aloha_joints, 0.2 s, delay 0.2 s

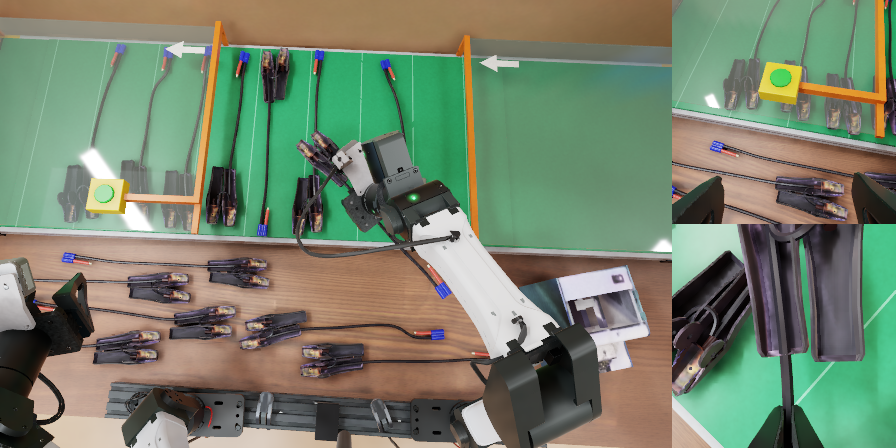R joints 25 104 77 -36 -8 -14, 387 -42 117, 34 32 -88, 66 -75 -2, 6. L joints 53 46 60 -61 30 30, 194 365 282, 75 16 -64, 19 -98 -1, 64. Camera 145 3 858, 25 -1 -97, 3 -100 2
[0.920, 0.799, 1.039, -1.070, 0.528, 0.523, 0.67, 0.432, 1.821, 1.345, -0.627, -0.146, -0.253, 0.06]

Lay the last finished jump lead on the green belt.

[0.920, 0.799, 1.039, -1.070, 0.528, 0.523, 0.68, 0.414, 1.997, 1.588, -0.629, -0.024, -0.061, 0.00]
